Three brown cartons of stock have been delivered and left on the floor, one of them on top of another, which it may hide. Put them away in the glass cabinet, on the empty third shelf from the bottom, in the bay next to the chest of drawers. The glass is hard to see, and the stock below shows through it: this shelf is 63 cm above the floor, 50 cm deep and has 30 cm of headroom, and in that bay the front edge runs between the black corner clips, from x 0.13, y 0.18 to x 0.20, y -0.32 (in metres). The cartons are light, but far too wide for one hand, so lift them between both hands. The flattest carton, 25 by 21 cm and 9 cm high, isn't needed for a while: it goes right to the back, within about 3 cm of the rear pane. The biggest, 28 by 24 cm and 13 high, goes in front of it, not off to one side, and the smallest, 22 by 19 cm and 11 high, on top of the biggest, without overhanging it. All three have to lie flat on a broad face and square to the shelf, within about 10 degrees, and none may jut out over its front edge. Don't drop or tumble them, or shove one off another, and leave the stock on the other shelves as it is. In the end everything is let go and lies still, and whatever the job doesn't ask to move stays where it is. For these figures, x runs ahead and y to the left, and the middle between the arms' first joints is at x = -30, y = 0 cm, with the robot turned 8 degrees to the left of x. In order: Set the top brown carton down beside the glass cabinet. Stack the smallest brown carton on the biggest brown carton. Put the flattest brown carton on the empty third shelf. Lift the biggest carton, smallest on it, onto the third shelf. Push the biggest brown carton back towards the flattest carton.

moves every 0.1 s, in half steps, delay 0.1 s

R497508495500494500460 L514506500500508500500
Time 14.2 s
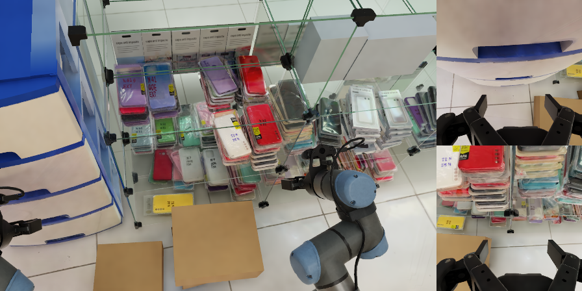C559 R581724357492587548598499518088 L389728318492589546598499518087

R495514493500486498460 L528514501500514502500
R490528484501474496460 L558528504501528504500
R487534480501468494460 L574534504501536506500
R484544473503458494460 L594542505501548506500
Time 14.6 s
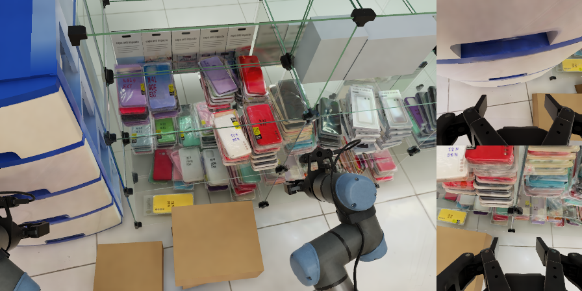C559 R580728355488587547596497529053 L396731318496588546600501507087

R483546471503452494460 L605544505501552508500
R481548468503448492466 L615548505501556508500
R479544468501450492481 L615544505503556509500
R479542468503450492493 L613542504503556507500
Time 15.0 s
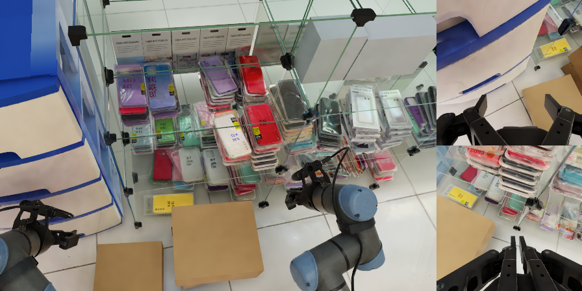C559 R576736349478587543583493556004 L415740319507588546596506474087

R481540468501450494500 L613538504503556507500
R481538468503448492500 L613536504501556508500
R481538468501450492500 L613536504501556508500
R481540468503450492500 L611540504501556508500
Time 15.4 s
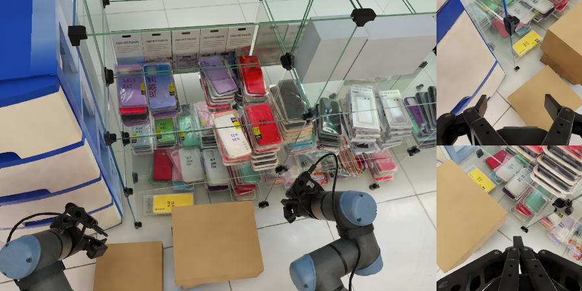C559 R573743344469588536560488579001 L436746320519588543581510442087

R481542466501450492500 L611540504501556508500
R481546466503448492500 L611546504501556508500
R481550466501448492500 L613550502501556508500
R481560468501450494500 L611560502501556508500
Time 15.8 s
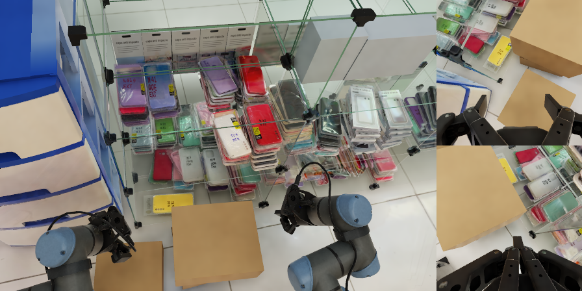C559 R569751338464589527531485594001 L456754320528589534555514418087

R481568468501450492500 L613568502501556508500
R483574471501456494500 L599572504501550506500
R484570475503460494500 L587572502501544506500
R489558482501472496500 L561558502501532504500
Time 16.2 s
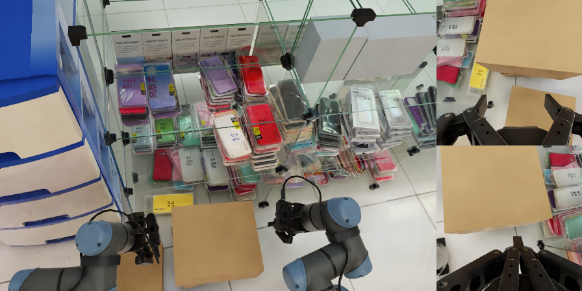C559 R566763332461591516501483599001 L475766321534591524524517404087

R492546487501478496500 L545546499501524504500
R497524493500490498500 L520522501500510500500
R498510498 L510510500
hold
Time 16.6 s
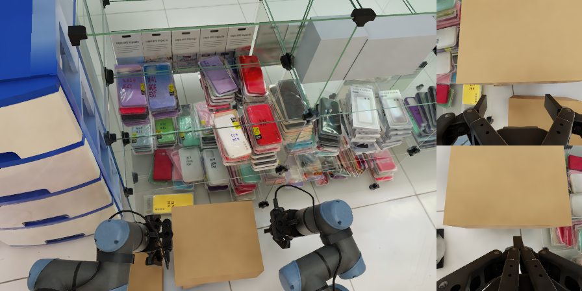C559 R565771330461591512489483598001 L482773321536591520511517402087

hold
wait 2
R498516500 L504516501
R496532499 L506532501500500502500
R492556497 L508556499
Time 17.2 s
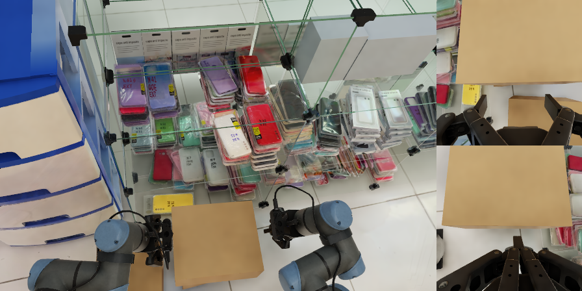C559 R564772330461591512489482598001 L483775321536591520511517402087

R492568499 L508568501
R490568498 L510568500
R490558500 L512558502
R484538497 L516538501
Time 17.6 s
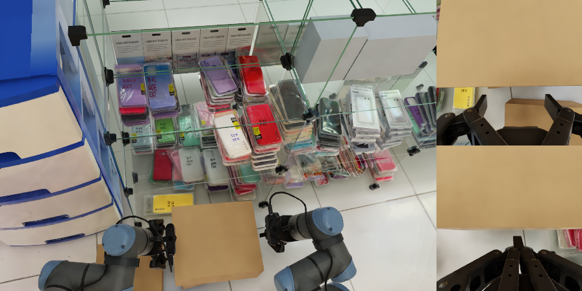C559 R563783330461591512489482598001 L485786321535591520511517402087

R482524497 L518524501
R480510497 L518510501
R484504499 L516504503
R490500498 L510500502
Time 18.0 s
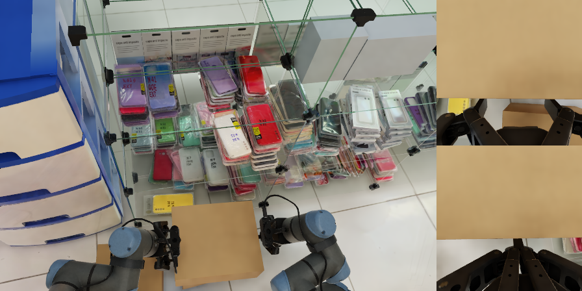C559 R560787329461591512489483598001 L487790322535592520511517402087

R494500499 L506498501
R496498497 L506498501
R496498497 L506498499
R496498499 L506498499
R496498499 L506496499
R496498499 L506496499
R496498499 L504498499
R496498499 L504498499
R496492499 L506492499500502498500
R498488500 L506486499500504498500
R512472502 L520472501
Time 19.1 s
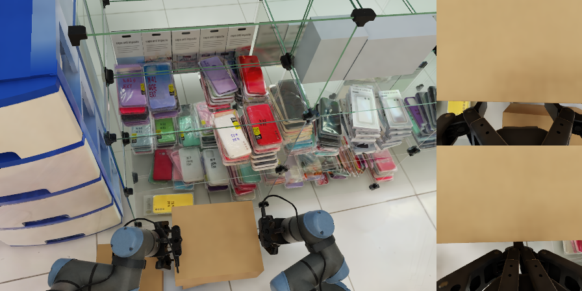C559 R560787329462592512489483598001 L488791322534592520511517402088

R526460504 L532460505
R557458509 L566460507
R579468513500496502500 L588470508500498500500
R605480517 L614484509
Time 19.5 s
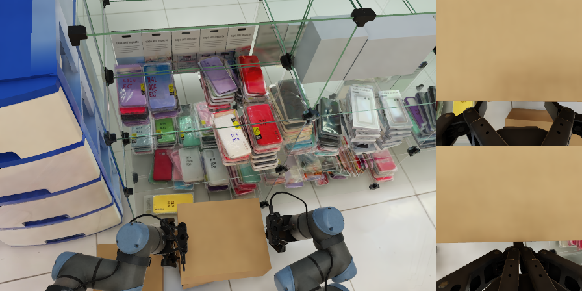C559 R567782330462592512489483598001 L495785323535592520510517402087

R611488518500494502500 L621490506502496500500
R616494519500494502500 L627496503502496498500
R616496521500492502500 L625496502500494498500
R616498523500492502500 L627496505500494498500
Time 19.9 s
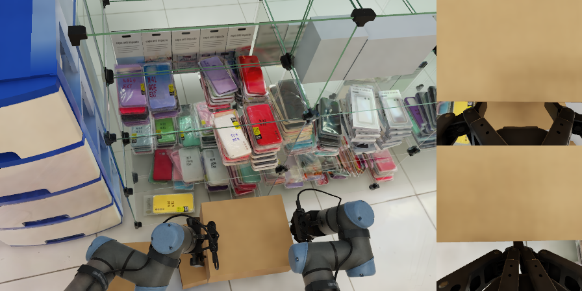C559 R588780334461592510485483597001 L516783324534592521513517402087

R616498523500494502500 L627496507500494500500
R615498525500494502500 L626498511
R615496527 L625496515500496498500
R615498529 L626496521
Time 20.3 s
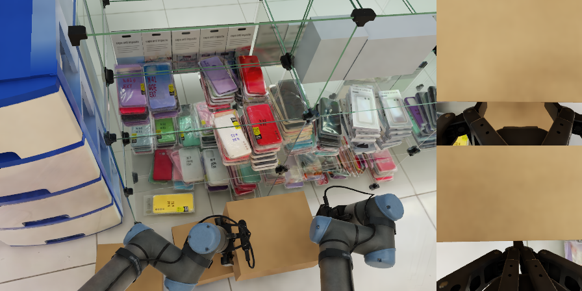C559 R609780338461592508482483597001 L538783325533592522517517403087

R617498529 L626496525
R616504531 L623502530
R614506533 L621504530
R606530532 L613528529
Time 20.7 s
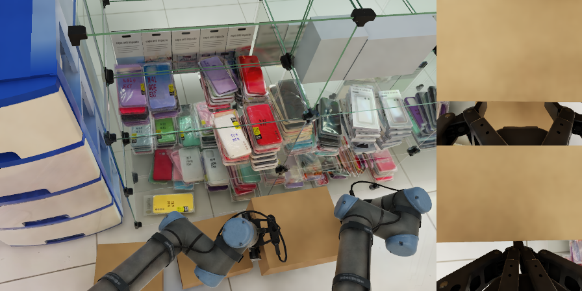C559 R631780344460591508481483597001 L560784330533591523518517403087

R598550530 L607548528
R571574524 L578574521
R548582518 L556580517
R519582507 L527578507
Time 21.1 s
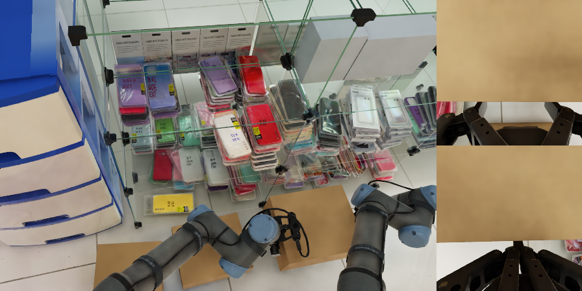C559 R647790349460591508481483597001 L577793335533592523518517403087

R510574504 L517570505
R500554500 L508550499
R498542500 L506540499
R496522497 L505518497
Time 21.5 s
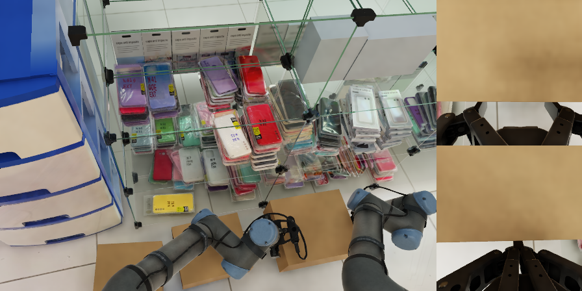C559 R650802350460591508481483597001 L579805336533591523518517403087

R496510499 L505508497
L505498497
L505498497
L504498499
L504498499
L504498499
L504498499
R496514499 L506510499
R496526501 L506522501
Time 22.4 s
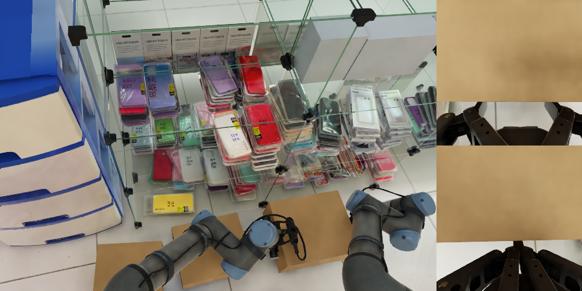C559 R650804350460591509481483597001 L579808336533592523518517403087

R496532499 L506530501
R496528499 L506526499
R496522499 L506518499
R494516499 L506512499
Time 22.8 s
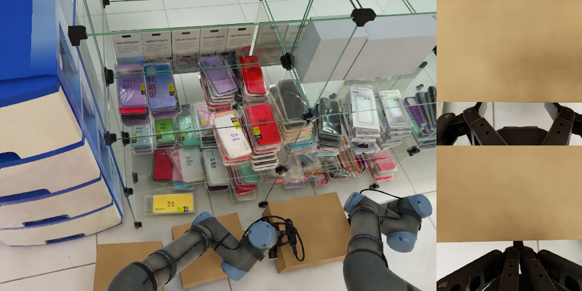C559 R650809350461591509481483597001 L579812337533592523518517403087

R494508499 L504504499
R494504499 L505500497
R494502499 L505498497
R494502499 L505498497
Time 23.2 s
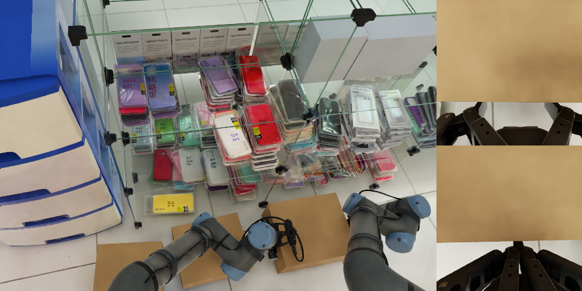C559 R650810350461592509481483597001 L579814337533591523518517403088

R494502499 L505498497
R494502499 L505498497
R494502499 L505498497
R494502499 L505498497
R506500501 L493498495
R516500503 L483496493
R524482504 L477478492
R525464506 L476458498
R517432505 L484428499
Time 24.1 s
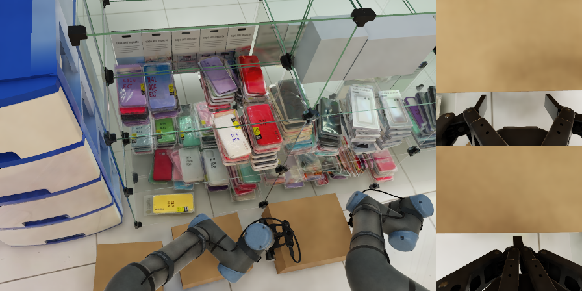C559 R652809350460591508481483597001 L576812335534591522518517403087

R512412502 L490412500
R475404492 L466416494
R444410485 L439436488
R401432474 L400468479498502502500
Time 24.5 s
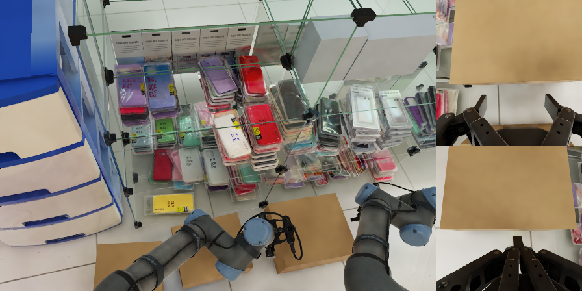C559 R652794350460591508481483597001 L572798335534591522518517403087

R382450468500502500500 L387486475
R366470464 L373498473496504501500
R366474466500504500500 L377494474
R364486463 L374492475
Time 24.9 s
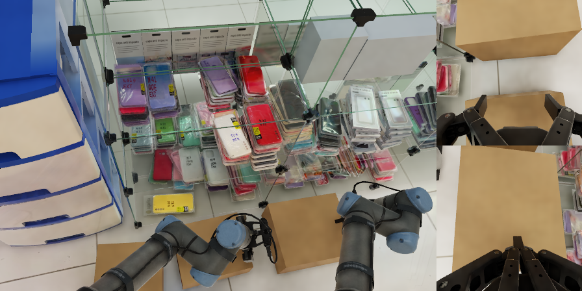C559 R630785344460591508482483597001 L551796330533592520516515403087

R364490463500504500500 L375490473500502498500
R364496463 L374488475500504498500
R364498463 L375486473
R362502463500502500500 L373484473498502500500
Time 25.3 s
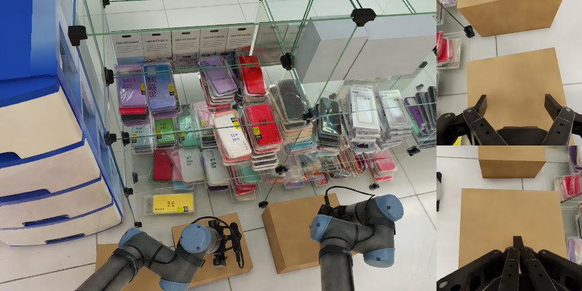C559 R605784338460591509484484597001 L528794325534592519515515402087

R362504463 L375484473498502500500
R364506463500504500500 L375482473
R364508463 L375480473500504500500
R366510464500504500500 L375478473
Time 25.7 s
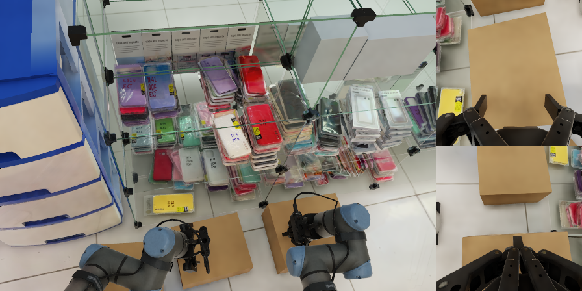C559 R580785331461591509486484598001 L505792320535592518513514402087

R364510463 L375480473
R364508463500504500500 L375482473502502500500
R364508463 L375484473
R364510463502504500500 L375486473502504500500
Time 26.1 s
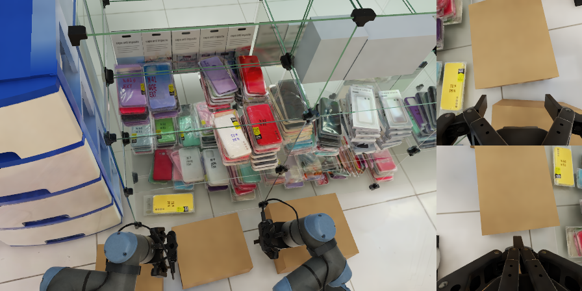C559 R556786324461591510487484598001 L482788315535592517512514402087

R364512463 L377488474
R364512463 L377494474
R364512463500502500500 L377500474502502500500
R366516464 L377510472
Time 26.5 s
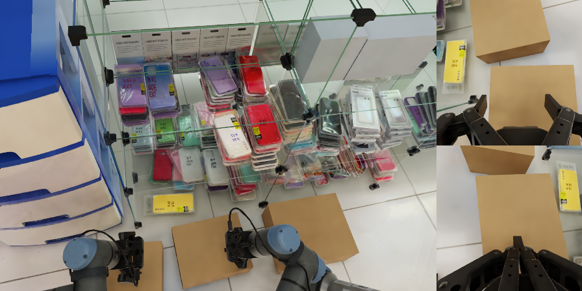C559 R531788318461591512489483598001 L460786310535592517510515402087

R364520463500504500500 L377516472502504498500
R364522463 L379528474
R364524463500504500500 L381538474502504498500
R378526468 L392548476
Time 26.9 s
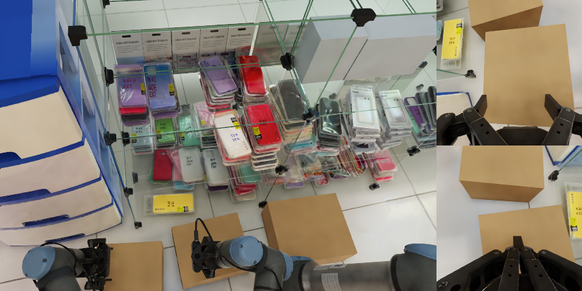C559 R506792311461591512491483598001 L437790305536592518508516402087

R391528472 L405550476504502501500
R420524479500502502500 L432544483
R440520484 L447534487
R471508493 L474518496
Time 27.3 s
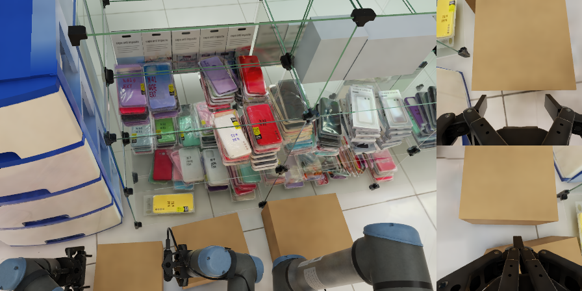C559 R488797306461591513492483598001 L422798301536591519507518402087

R486502498 L488508498
hold
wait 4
R502514502 L500516498
R502526502500500498500 L500532498
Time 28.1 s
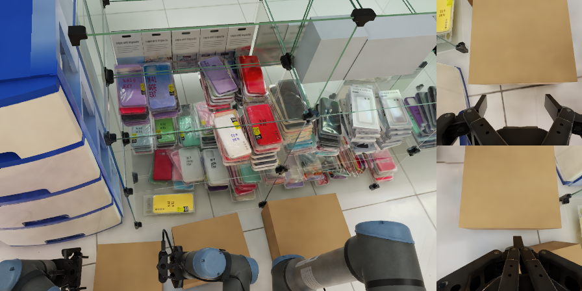C559 R485798305461591513493483598001 L419800301536591519507518402087

R498552502 L504556499
R494564499 L506566501
R492568499 L512564502
R492558499 L512554502
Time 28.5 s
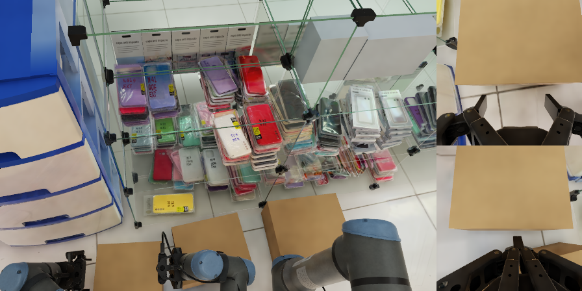C559 R484806306461591513493483598001 L420810301536591519507517402087

R486540498 L516536501
R484526497 L518524501
R482510497 L520508503
R484504499 L518504503
